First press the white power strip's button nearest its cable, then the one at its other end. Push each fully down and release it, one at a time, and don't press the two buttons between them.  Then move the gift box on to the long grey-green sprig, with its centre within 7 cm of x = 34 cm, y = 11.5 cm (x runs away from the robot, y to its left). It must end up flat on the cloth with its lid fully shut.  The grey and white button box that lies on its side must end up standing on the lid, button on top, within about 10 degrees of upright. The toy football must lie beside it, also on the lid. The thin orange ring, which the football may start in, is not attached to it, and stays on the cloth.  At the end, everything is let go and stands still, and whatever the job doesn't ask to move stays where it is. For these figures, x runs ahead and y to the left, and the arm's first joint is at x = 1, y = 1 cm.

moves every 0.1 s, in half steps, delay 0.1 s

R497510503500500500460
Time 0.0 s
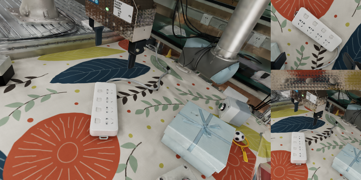C538 R496545334505600503572498430111

R496522507500500502460
R489552520497500503460
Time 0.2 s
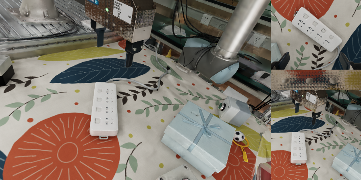C538 R496547335505600503572498430078

R485572531497500503460
R478598544497500503460
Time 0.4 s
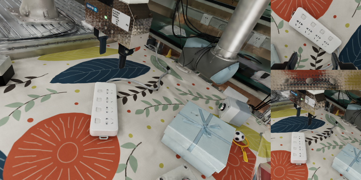C538 R494556338504600502572499430042

R475610548497500505460
R477614546497500505466
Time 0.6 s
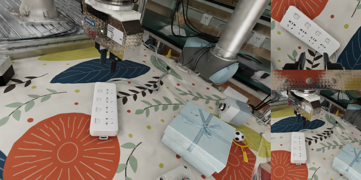C538 R492564342503600501572499430020

R478606540497500505481
R485588529
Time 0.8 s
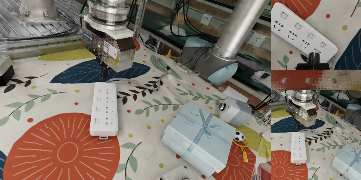C538 R490574345501600500572499430000

R489576522
R495550511
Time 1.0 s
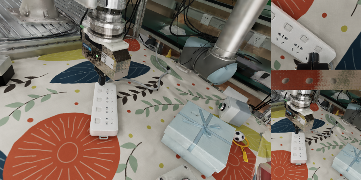C538 R489581348500600500572500430000

R497534505
R500514500
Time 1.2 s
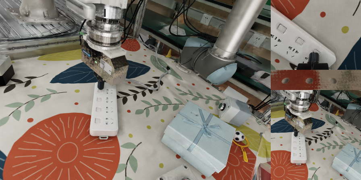C538 R489584348500600500572500430000

R500506500
hold
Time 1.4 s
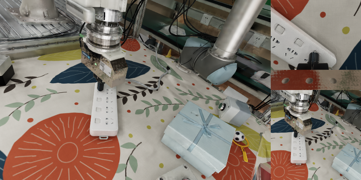C538 R489585348500600500572500430000

hold
R500502500
R500504500
R500504500
R500506500
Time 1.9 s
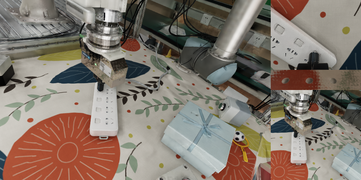C538 R489585348500600500572500430000

R500504500
R500504500
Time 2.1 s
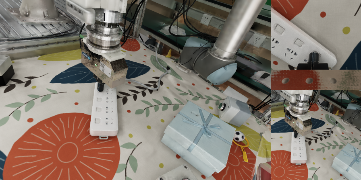C538 R489586348500600500572500430000

R500504500
R500504500
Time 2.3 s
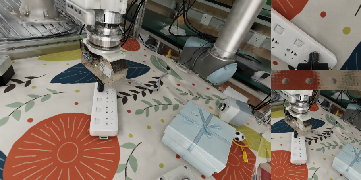C538 R489586348500600500572500430000

R500504500
R500504500
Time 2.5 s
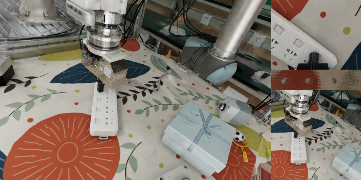C538 R489586348500600500572500430000

R500504500
R500504500
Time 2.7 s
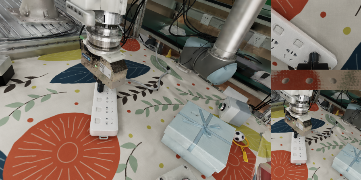C538 R489586348500600500572500430000

R500504500
R500506500
R500500500
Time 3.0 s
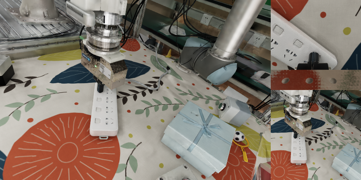C538 R489587348500600500572500430000

hold
hold
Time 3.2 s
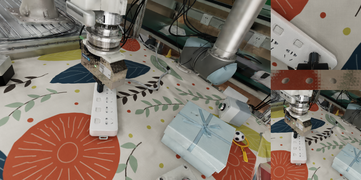C538 R489586348500600500572500430000

hold
hold
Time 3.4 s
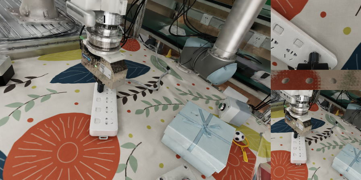C538 R489586348500600500572500430000

R499488494
R500474490
R505462452
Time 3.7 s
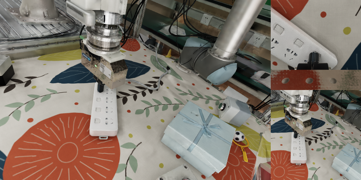C538 R489585347501600500572500430000

R511458418
R515472380
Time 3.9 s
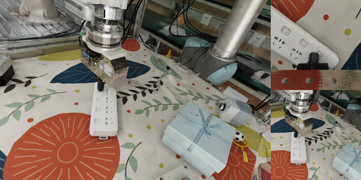C538 R490581341501600500572500430000

R515490370
R514514386
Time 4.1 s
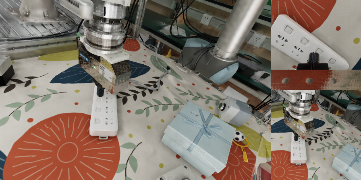C538 R491580329501600500572499430000

R510524410
R505530452
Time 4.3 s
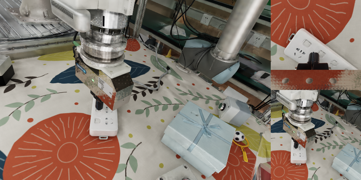C538 R493582320501600500572499430000

R502526474
R499516496
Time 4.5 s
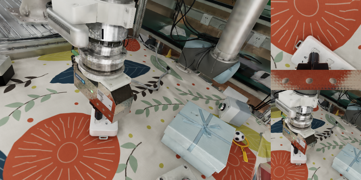C538 R493584317501600500572499430000

R500508498
hold
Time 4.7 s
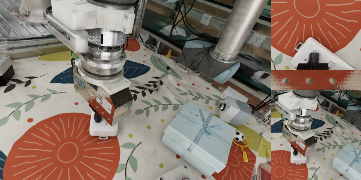C538 R493585317501600500572500430000

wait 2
R500502500
R500504500
hold
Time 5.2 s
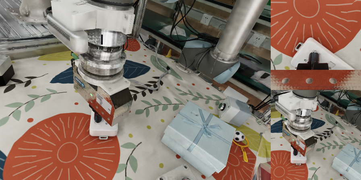C538 R493585317500600500572500430000

hold
R500502500
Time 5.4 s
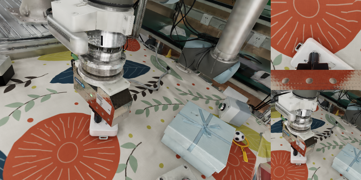C538 R493586317500600500572500430000

R500504500
R500506500
R500504500
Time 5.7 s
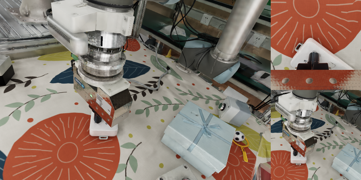C538 R493586317500600500572500430000

R500504500
hold
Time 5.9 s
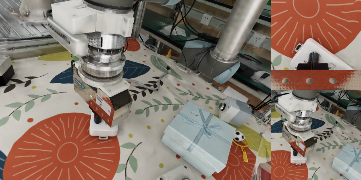C538 R493587317500600500572500430000

R500504500
R502504500
R500500500
hold
R500498500
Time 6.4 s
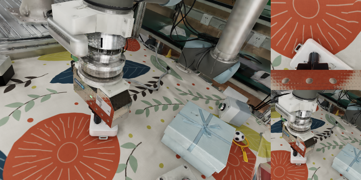C538 R493587317500600500572500430000

hold
hold
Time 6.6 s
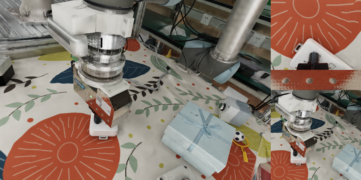C538 R493586317500600500572500430000

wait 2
R500486500
R500472500
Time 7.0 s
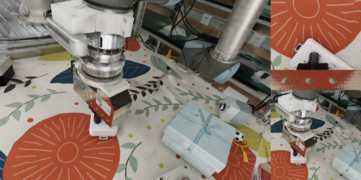C538 R493586317501600500572500430000

R502452498500498500500
R505440497500494502500
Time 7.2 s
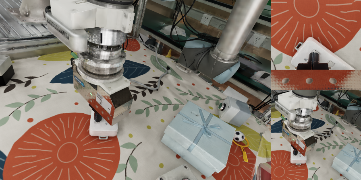C538 R493581317501600500572500431000

R538440488500482502540
R568446481500472502540
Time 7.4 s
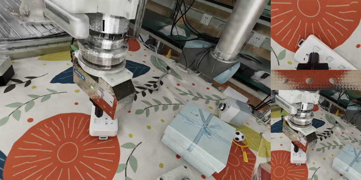C538 R495577317500600500574500433011

R599462471500466500540
R610476470500466500540
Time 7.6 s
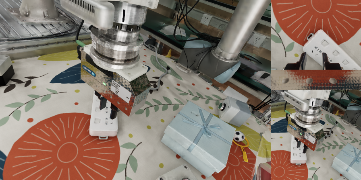C538 R503573314500600500581500442043

R623486465500460500540
R632486462498452500540
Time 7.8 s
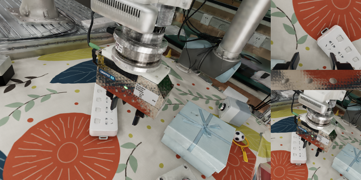C538 R514572311500600500587500451074

R640484460500444500536
R644484461500442500521
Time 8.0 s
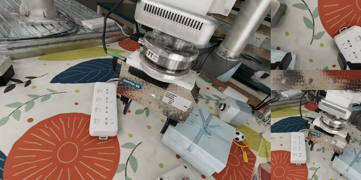C538 R526570307500600500594500467102

R636486461500446500508
R627488465500452500500
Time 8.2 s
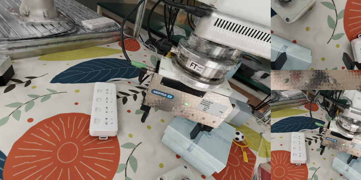C538 R539569303500600500599500485109

R618490468500462500500
R614492469500470500500
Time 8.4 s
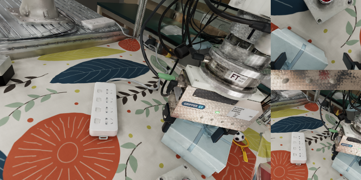C538 R551568300500600500600500498110

R593496472500478500500
R577502477500480500500
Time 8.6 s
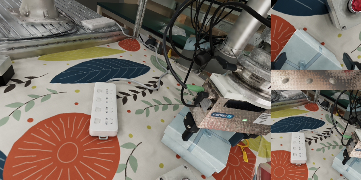C538 R560568297500600500600500506110

R546512486500488500500
R527516492498494500500
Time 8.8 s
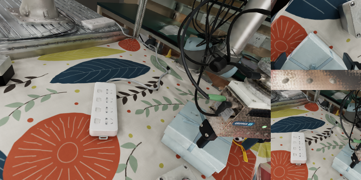C538 R566569296500600500599500511110

R509512498
R504506499
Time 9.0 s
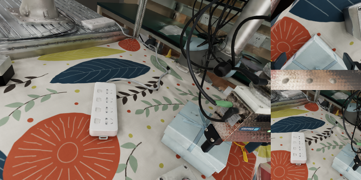C538 R566570295501600500599500511110

hold
hold
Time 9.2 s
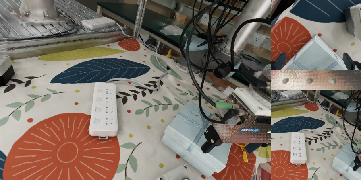C538 R566570295501600500599499511110

R500510500
R500518500
R500538502
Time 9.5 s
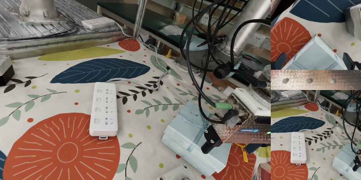C538 R566572295500600500599500511110

R500550500
R499556504
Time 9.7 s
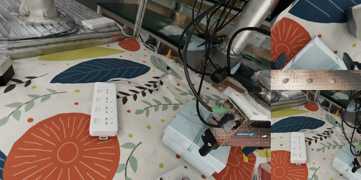C538 R566576295500600500599500511110

R501552504
R499534514
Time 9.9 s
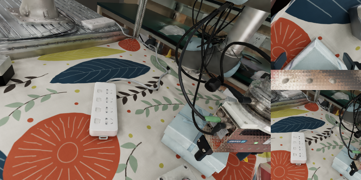C538 R566581296500600500599500511110

R497520520
R496506526
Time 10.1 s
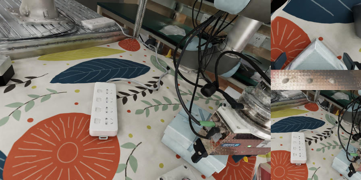C538 R566583297501600500599499511110

R496502526
R490498533
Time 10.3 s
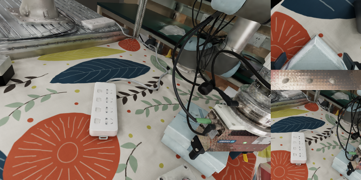C538 R566583300501600500599499511110

R485498538
R481498549
